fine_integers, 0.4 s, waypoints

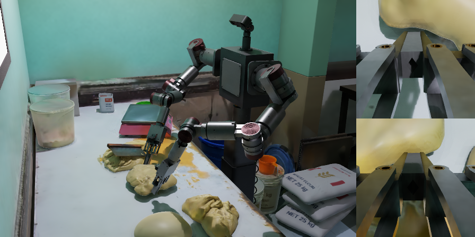R 515 41 51, 47 39 -79, 66 -75 2, 0. L 553 316 51, 26 -40 -88, -84 -54 -1, 0. Camera 943 1674 907, -32 -88 -34, -94 35 0
51538,4121,5128,-26043,-9861,-9077,0,55318,31597,5133,24921,-13663,6333,0

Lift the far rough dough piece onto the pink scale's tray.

50785,2408,8825,-26227,-9868,-8678,12,54540,28766,8861,24645,-13431,6853,0
